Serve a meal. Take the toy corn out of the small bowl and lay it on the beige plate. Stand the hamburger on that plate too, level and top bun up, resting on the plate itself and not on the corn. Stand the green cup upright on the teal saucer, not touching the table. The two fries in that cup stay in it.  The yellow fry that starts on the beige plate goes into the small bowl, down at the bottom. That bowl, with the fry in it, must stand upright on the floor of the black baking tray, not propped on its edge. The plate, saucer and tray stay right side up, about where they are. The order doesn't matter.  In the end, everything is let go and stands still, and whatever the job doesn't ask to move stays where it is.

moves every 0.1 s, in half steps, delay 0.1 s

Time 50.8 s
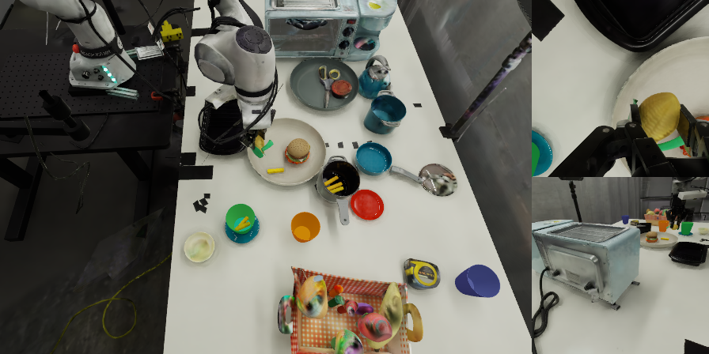C563 R494686375499600500564500577037e412552426

R542542561501466498490
R533538537501476498490
R527550521501484498490
R522556509501492498490
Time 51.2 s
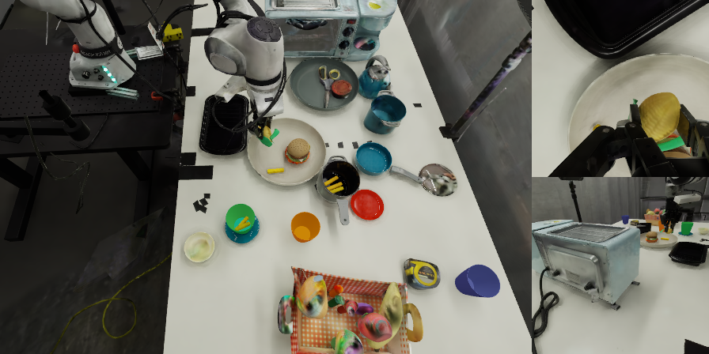C563 R499689385500600500554501584037e414553428

R521558504501494498490
R521552501
R520546498
R520538494
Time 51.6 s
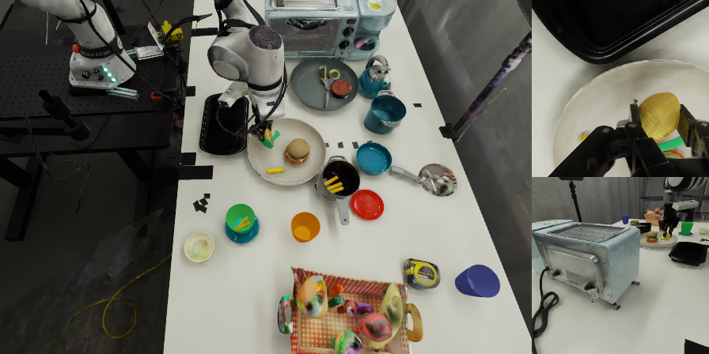C563 R500696388500600500551500586037e417556427

R520532491
R519530488
R519530488
R520530487
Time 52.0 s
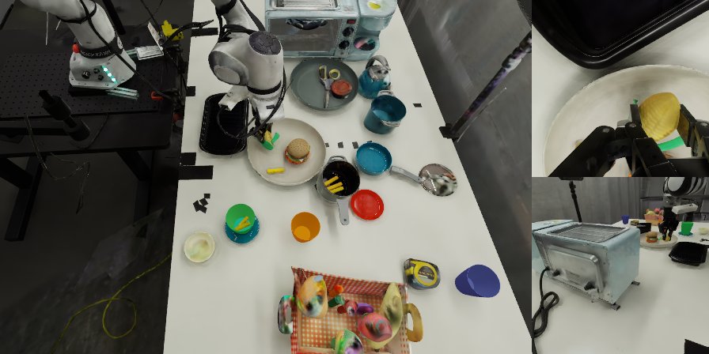C563 R499700389500600500551500586037e419557426

R520532487
R520526487
R521520485
R521514485
